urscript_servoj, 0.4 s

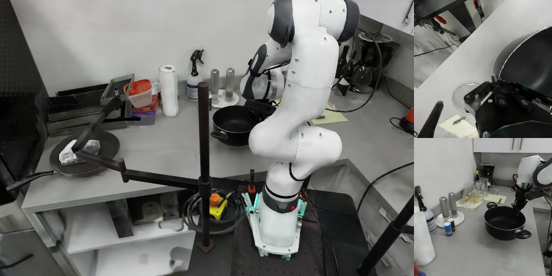R joints 0 5 8 -149 -4 155 31, 436 65 133, 0 0 -100, 34 94 0, 4. Camera -639 157 906, 77 12 -62, 15 -99 0
servoj([-0.0072, 0.0822, 0.1398, -2.6060, -0.0651, 2.6977, 0.5412])
rq_move(243)

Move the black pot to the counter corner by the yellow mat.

servoj([-0.0922, -0.0521, 0.0548, -2.6497, -0.0341, 2.6059, 0.4415])
rq_move(255)
